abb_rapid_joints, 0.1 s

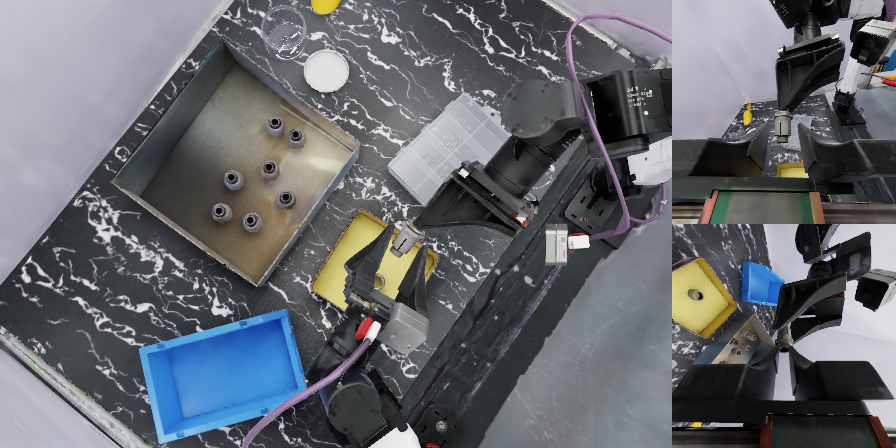R joints 42 77 83 -39 -40 -107, 238 20 350, 5 90 -43, 12 43 90, 18. L joints -19 68 43 46 66 -8, 246 58 340, 7 -99 15, -97 -10 -20, 47. Camera 274 166 1027, 8 -11 -99, -80 -59 0
T_ROB_R: MoveAbsJ [41.6,76.7,82.5,-39.4,-40.3,-107.3], vmax, fine, tool0;
T_ROB_R: g_MoveTo 18.1;
T_ROB_L: MoveAbsJ [-18.6,68.3,43.2,46.3,65.7,-8.0], vmax, fine, tool0;
T_ROB_L: g_MoveTo 47.2;

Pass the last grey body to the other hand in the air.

T_ROB_R: g_MoveTo 0.0;
T_ROB_L: MoveAbsJ [-18.2,68.4,43.7,46.5,66.1,-8.5], vmax, fine, tool0;
T_ROB_L: g_MoveTo 48.2;
